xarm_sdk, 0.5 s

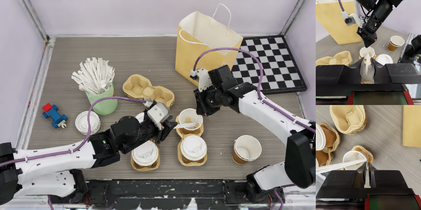R 278 -126 104, 36 45 -82, 59 -79 -17, 7. L 187 -18 205, 58 -80 -16, -81 -59 0, 23. Camera -176 23 951, 49 0 -87, 0 -100 -1
right.set_servo_cartesian([277.6, -126.2, 103.9, -168.3, -33.3, 30.2])
right.set_gripper_position(72)
left.set_servo_cartesian([186.8, -18.2, 205.5, 178.3, -80.5, -52.3])
left.set_gripper_position(229)

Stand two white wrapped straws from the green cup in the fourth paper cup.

right.set_servo_cartesian([277.6, -126.2, 103.9, -168.2, -33.3, 30.3])
left.set_servo_cartesian([188.5, -15.3, 212.4, 180.7, -81.7, -53.6])
left.set_gripper_position(235)
